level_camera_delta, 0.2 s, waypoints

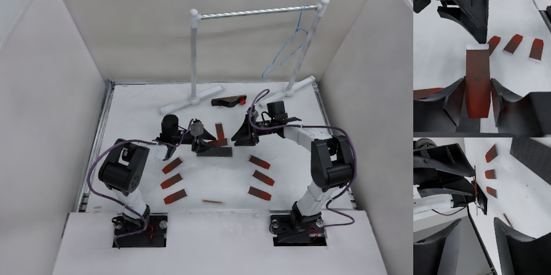R 119 825 464, -93 36 3, 36 93 1, 43. L 29 839 461, 100 9 2, 2 1 -100, 33. Camera 978, 0 87 50, 100 0 0

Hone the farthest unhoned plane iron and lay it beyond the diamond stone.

R477532505495504493501 L499501501501499500467
